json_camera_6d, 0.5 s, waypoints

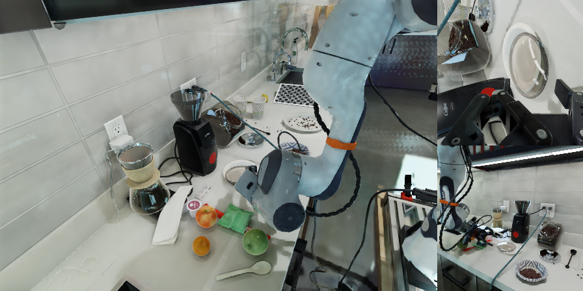R 106 129 805, -12 -6 99, 14 99 8, 64. Camera 622, -7 -83 -55
{"arm": {"position": [0.106, 0.129, 0.805], "rotation": [0.983, -0.148, 0.109, 0.139, 0.987, 0.079], "gripper": 0.064}}

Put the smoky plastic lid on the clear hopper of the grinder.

{"arm": {"position": [0.101, 0.135, 0.845], "rotation": [0.983, -0.150, 0.103, 0.138, 0.984, 0.109], "gripper": 0.058}}
